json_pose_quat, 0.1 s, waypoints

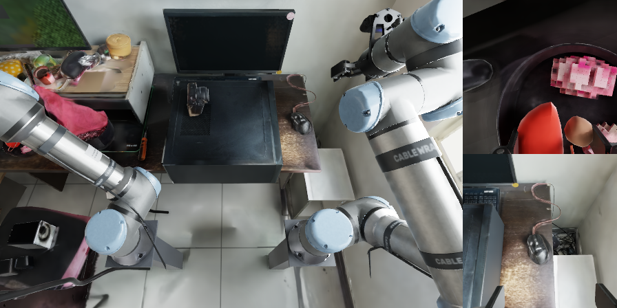R 379 -382 431, 49 -1 -87, -1 -100 1, 88. L 435 894 52, 19 -1 -98, -33 -94 -5, 70. Camera -143 -40 926, 49 0 -87, -1 -100 0
{"right": {"position": [0.379, -0.382, 0.431], "rotation": [0.003, 0.967, -0.002, 0.253], "gripper": 0.088}, "left": {"position": [0.435, 0.894, 0.052], "rotation": [0.011, -0.981, 0.169, -0.094], "gripper": 0.070}}

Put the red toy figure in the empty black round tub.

{"left": {"position": [0.435, 0.894, 0.050], "rotation": [0.011, -0.980, 0.172, -0.094], "gripper": 0.082}}
